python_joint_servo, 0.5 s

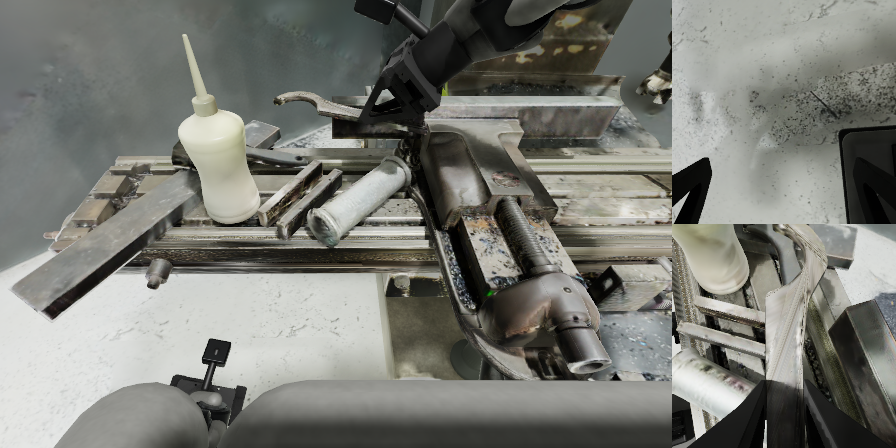R joints -96 48 -78 -104 74 32 -32, 482 14 144, 20 66 -73, 96 -28 1, 23. L joints 52 31 13 -132 2 47 -3, 279 308 -360, 47 16 -87, -9 -97 -23, 89. Torso joints 700. Base. Camera 63 61 362, 69 0 -72, 0 -100 1
right.servo_j([-1.679, 0.840, -1.360, -1.820, 1.298, 0.556, -0.560])
right.gripper.move(0.023)
left.servo_j([0.911, 0.542, 0.222, -2.301, 0.036, 0.818, -0.048])
left.gripper.move(0.089)
torso.move(0.700)
base.move(0.000, 0.000, 0.000)

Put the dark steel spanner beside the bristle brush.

right.servo_j([-1.601, 0.319, -1.245, -1.370, 1.117, 0.613, -0.731])
right.gripper.move(0.000)
